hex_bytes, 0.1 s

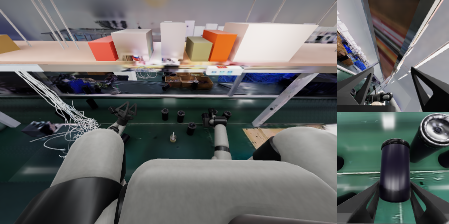R 325 615 491, 0 79 61, 100 2 -3, 60. L -217 370 433, 48 -64 60, -12 -72 -68, 89. Base. Camera 673, 1 71 71, 100 -1 0

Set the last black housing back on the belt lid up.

8A579772F8B187B791CBA7487C78CF82271B841000800800800
